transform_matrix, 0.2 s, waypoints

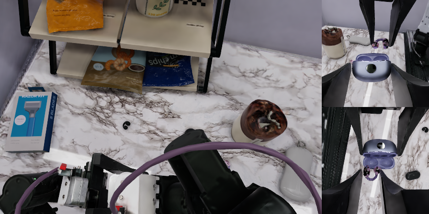R 185 6 261, -10 64 -76, 97 24 8, 28. L 192 47 229, 20 -96 17, -98 -20 1, 63. Camera 156 -5 777, 38 10 -92, 25 -97 0
right matrix: -0.232 0.967 -0.100 0.185 0.730 0.242 0.639 0.006 0.643 0.075 -0.762 0.261; gripper: 0.028
left matrix: -0.023 -0.979 0.203 0.192 0.170 -0.204 -0.964 0.047 0.985 0.012 0.171 0.229; gripper: 0.063

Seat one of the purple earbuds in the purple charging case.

right matrix: -0.235 0.967 -0.101 0.182 0.729 0.244 0.640 0.015 0.643 0.076 -0.762 0.251; gripper: 0.022
left matrix: -0.025 -0.976 0.215 0.192 0.168 -0.216 -0.962 0.047 0.985 0.012 0.170 0.229; gripper: 0.022
